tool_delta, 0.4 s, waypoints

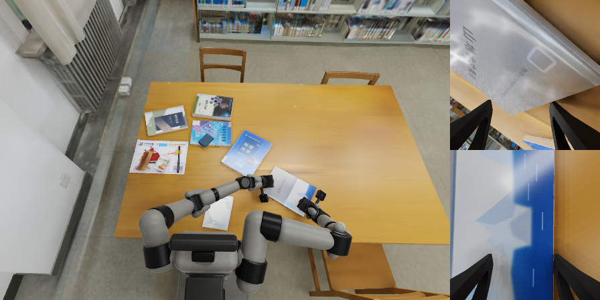R 462 1260 424, 3 83 56, 81 31 -49, 56. L 274 1256 553, 54 77 35, -84 53 13, 55. Camera 1287, 2 85 52, 100 -2 0

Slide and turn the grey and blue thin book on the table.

R451491472502499501499 L519490488511511515501
